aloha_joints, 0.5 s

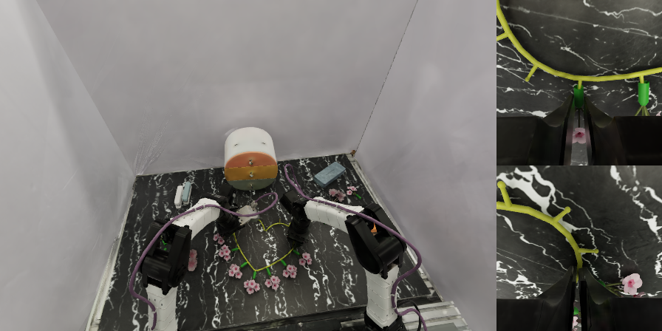R joints 26 115 76 -47 5 57, 314 -133 14, 10 -5 -99, -50 -86 -1, 5. L joints -24 118 85 -45 13 51, 372 120 33, 10 -30 -95, -97 -22 -4, 9. Camera -93 58 892, 69 -4 -72, -8 -100 -3
[-0.424, 2.057, 1.487, -0.778, 0.220, 0.886, 0.10, 0.453, 2.003, 1.327, -0.824, 0.081, 0.993, 0.06]

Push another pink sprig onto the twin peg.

[-0.457, 2.049, 1.490, -0.788, 0.282, 0.883, 0.00, 0.475, 2.032, 1.313, -0.772, 0.031, 0.984, 0.00]
